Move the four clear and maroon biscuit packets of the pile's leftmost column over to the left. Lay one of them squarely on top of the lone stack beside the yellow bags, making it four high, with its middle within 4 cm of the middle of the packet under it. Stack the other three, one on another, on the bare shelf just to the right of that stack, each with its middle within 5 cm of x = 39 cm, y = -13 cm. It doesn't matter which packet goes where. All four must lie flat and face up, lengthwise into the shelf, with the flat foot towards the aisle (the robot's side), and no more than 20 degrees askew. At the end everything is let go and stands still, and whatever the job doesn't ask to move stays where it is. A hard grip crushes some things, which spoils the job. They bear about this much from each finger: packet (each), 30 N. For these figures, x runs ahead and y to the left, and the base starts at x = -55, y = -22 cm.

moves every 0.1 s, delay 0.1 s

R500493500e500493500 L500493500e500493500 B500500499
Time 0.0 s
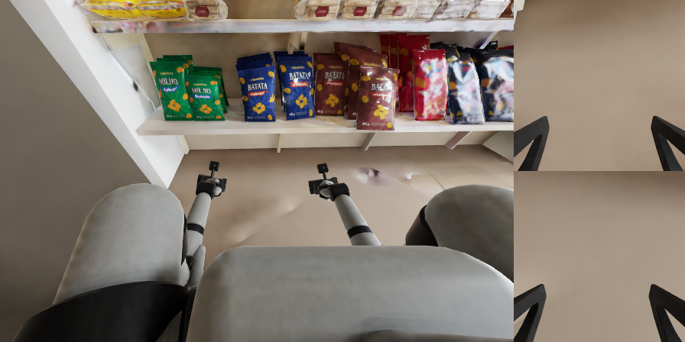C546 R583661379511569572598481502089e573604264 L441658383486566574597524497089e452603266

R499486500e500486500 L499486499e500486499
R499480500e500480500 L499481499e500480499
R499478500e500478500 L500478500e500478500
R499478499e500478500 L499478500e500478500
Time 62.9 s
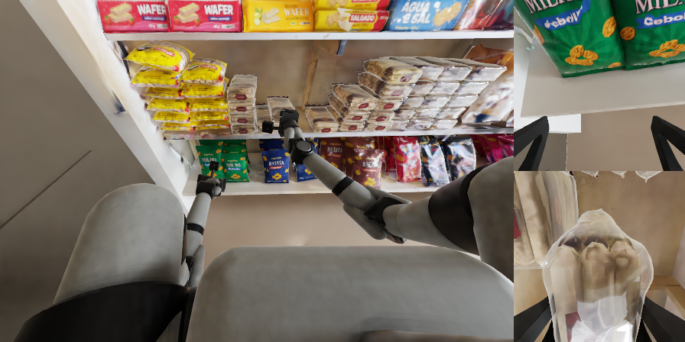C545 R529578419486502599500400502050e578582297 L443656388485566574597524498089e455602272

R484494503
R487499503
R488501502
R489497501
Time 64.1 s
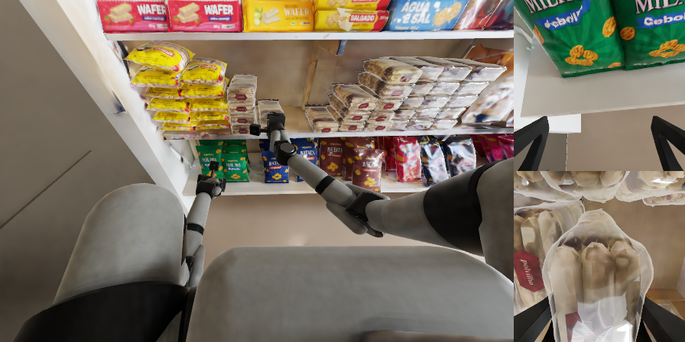C545 R518582420487502599500400502050e569582300 L443656388485566574597524498089e455602272

R498493500
R498492500
R499493500
R499494500
R500495500
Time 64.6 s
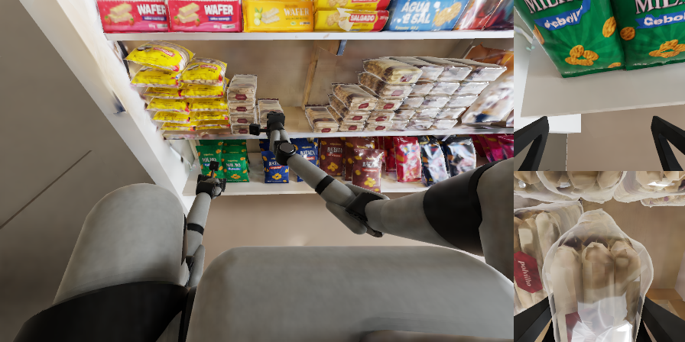C545 R518581420487501599500400501050e568582300 L443656388485566574597524498089e455602272

R500496500
R500497500
R500497500
R500497500
R500497501
R500498500
hold
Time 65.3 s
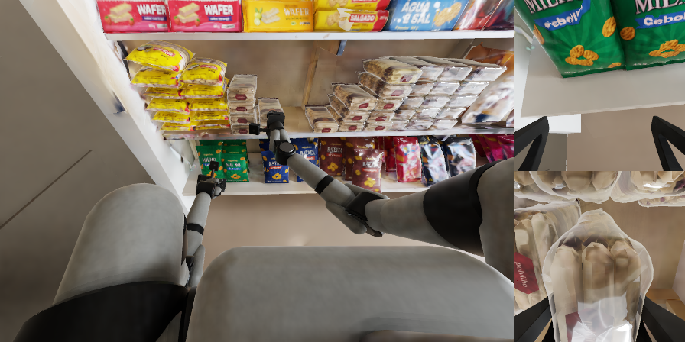C545 R518580420487501599500400501050e568582300 L443656388485566574597524498089e455602272

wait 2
R498507501
R496514502
R496515502
R498512500
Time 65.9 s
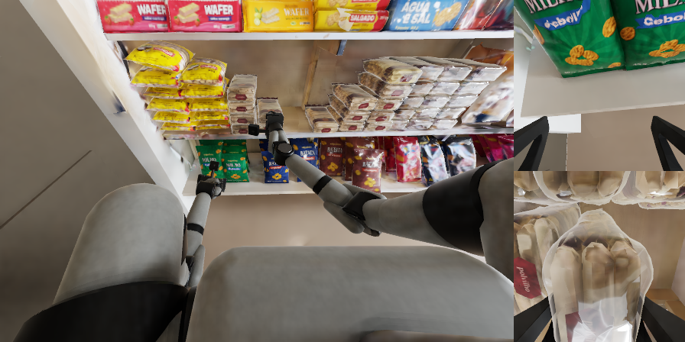C545 R517582421487499599500400499050e567582300 L443656388485566574597524498089e455602272

R500507500499500500532
R501506500498500500532
R502506500498500500523
R502508500498500500505
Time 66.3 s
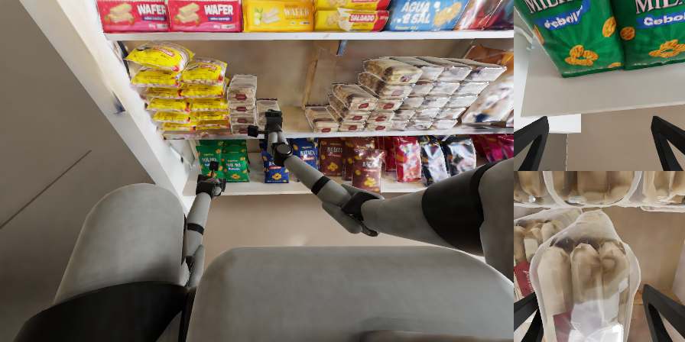C545 R516582421487499599500400499079e566583300 L443656388485566574597524498089e455602272

R502508500
R503508501
R502506501
R502506486
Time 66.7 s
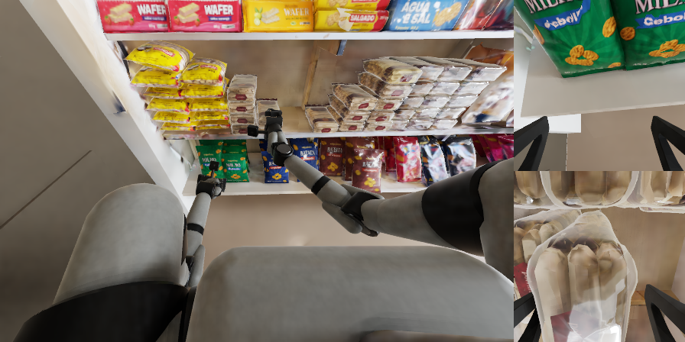C545 R516582421486499599500400499081e567583300 L443656388485566574597524498089e455602272

R501504470
R501506473
R504508474
R505503468
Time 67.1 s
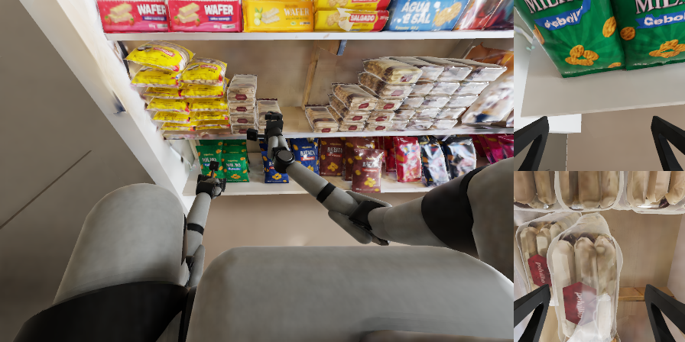C545 R516582412486498599501400498081e571586296 L443656388485566574597524498089e455602272

R500501474
R500491490498501500500
R501476499498503500500
R499472510
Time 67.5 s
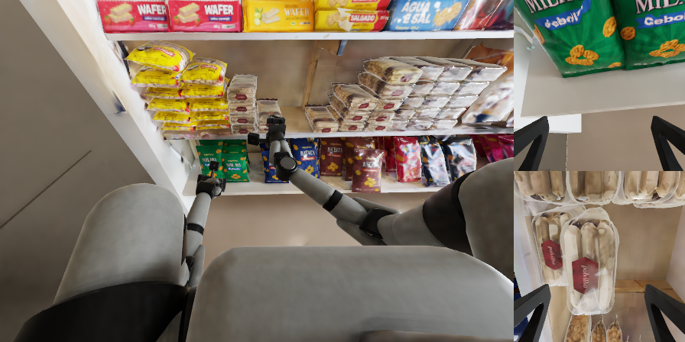C545 R517581405488501599501400501081e576587293 L443656388485566574597524498089e455602272

R496479521
R498494527
R499499525
R497498515
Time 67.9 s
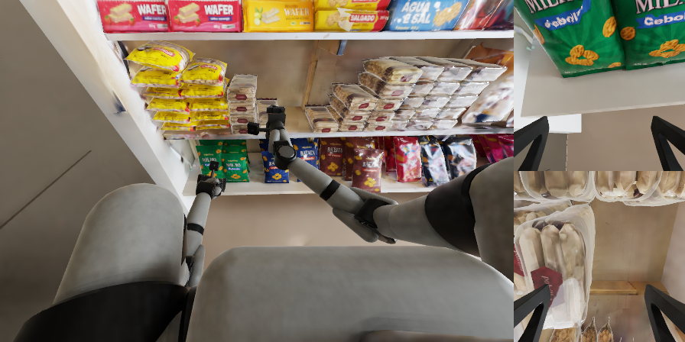C545 R517575413489500599500400500081e573584297 L443656388485566574597524498089e455602272

R497497512
R497497513
R499497514
R499497511
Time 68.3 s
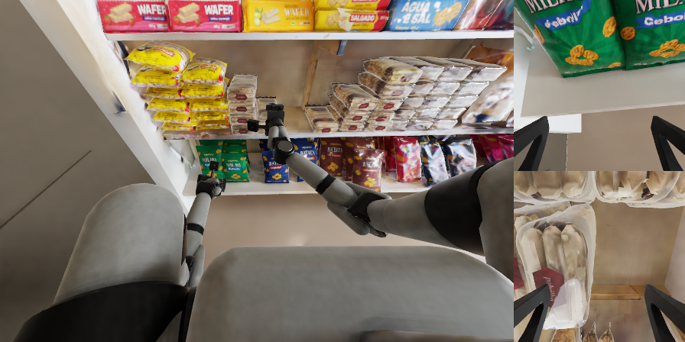C545 R517575418489501599500400501081e569582300 L443656388485566574597524498089e455602272

R498497508
R499498507
R499498507
R499498508
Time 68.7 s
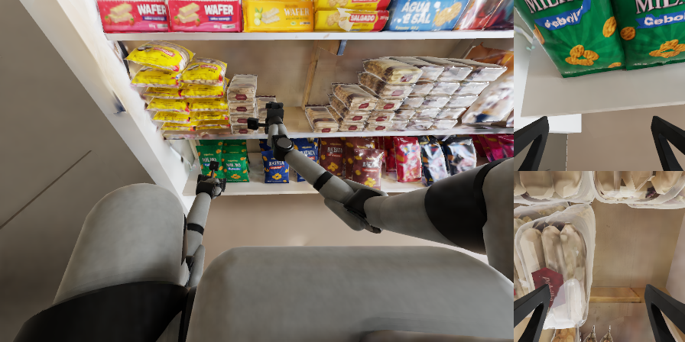C545 R517575421489500599500400500081e567581302 L443656388485566574597524498089e455602272

R499498507
R499497504
R499497502
R499498501
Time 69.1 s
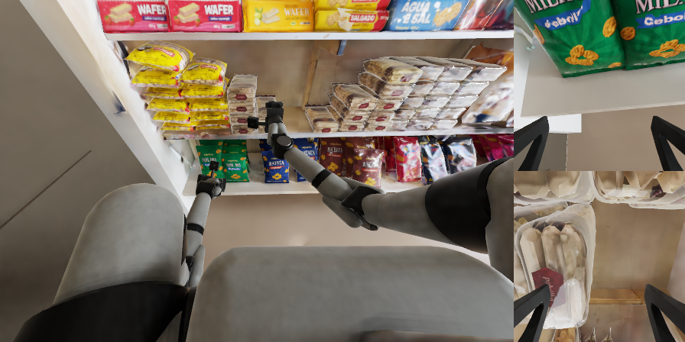C545 R517575423489501599500400501081e566580303 L443656388485566574597524498089e455602272

R499498501
R499498501
R499498501
R499498500
hold
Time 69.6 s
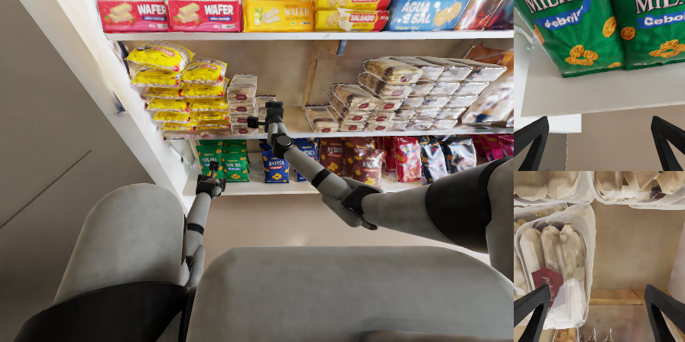C545 R516575423489501599500400501081e566580303 L443656388485566574597524498089e455602272

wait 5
R502498486500500500509
R504497472500500500509
R517505474495500499505
R533521484490500497500
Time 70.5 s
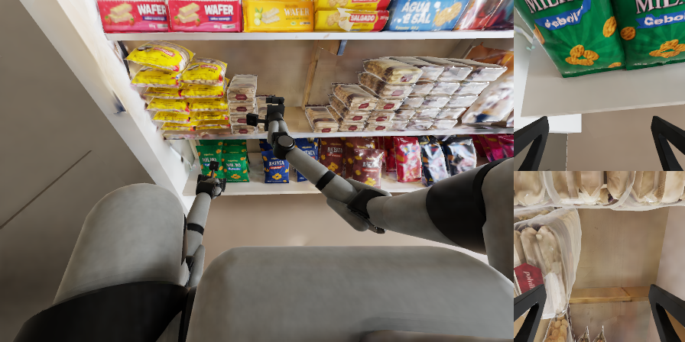C545 R516569417487498599502400498089e571581301 L443656388485566574597524498089e455602272

R541521491489502497500
R540517494489501498500
R537517497488500499500
R537517499488500498500
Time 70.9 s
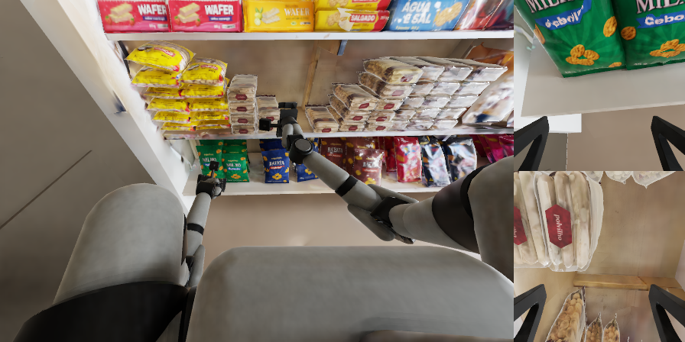C545 R530575414487511599500401511089e583581296 L443656388485566574597524498089e455602272

R538519498488501497500
R535519497488500498500
R535517498488500498500
R537517498488500498500
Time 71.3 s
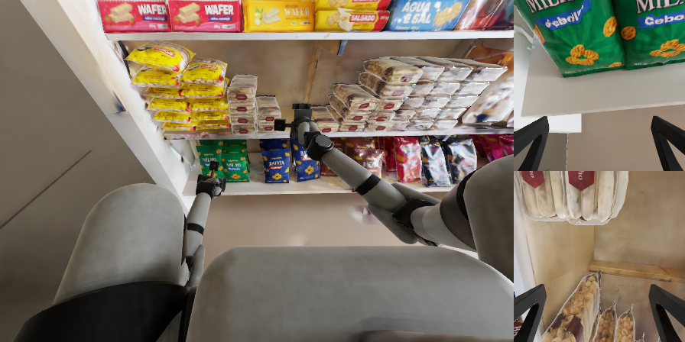C545 R542579414488523597498403523089e591578293 L443656388485566574597524498089e455602272

R536517497488500498500
R536516497488500498500
R535517497488500498500
R537516497488500498500
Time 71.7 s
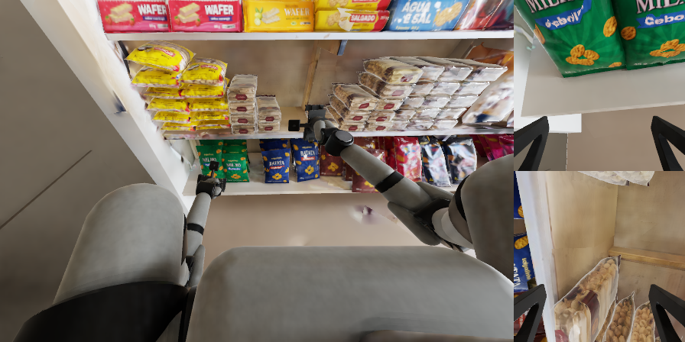C545 R557584414488538592496408538089e600573290 L443656388485566574597524498089e455602272

R537516498488500498500
R539518498487500498500
R538516498488500498500
R537512498489501498500
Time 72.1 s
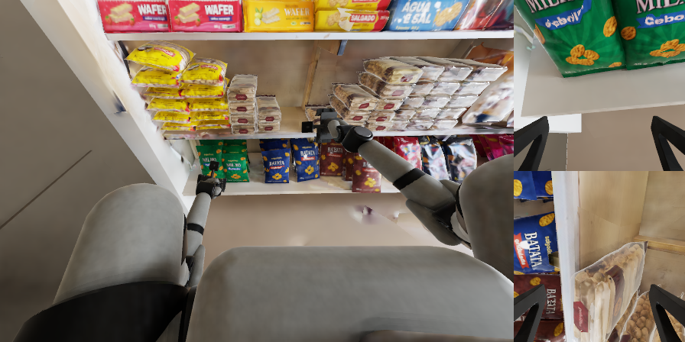C545 R571590414487552584494415552089e604569288 L443656388485566574597524498089e455602272

R531511510492501498500
R523510520494500498500
R517507523496500499500
R510503520
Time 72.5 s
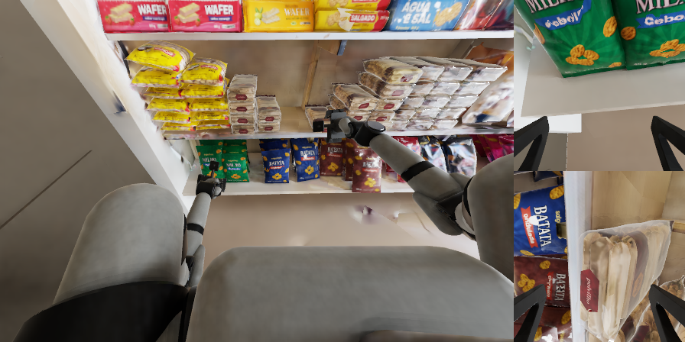C545 R583594418489560579493420560089e604565291 L443656388485566574597524498089e455602272

R506500513
R504507505
R501511501
R502513500
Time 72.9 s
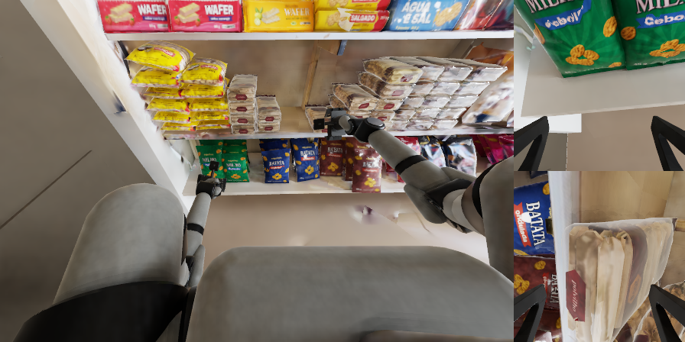C545 R585595423488561578493421560089e601564295 L443656388485566574597524498089e455602272

R502513499
R501512499
R501513499
R501514498
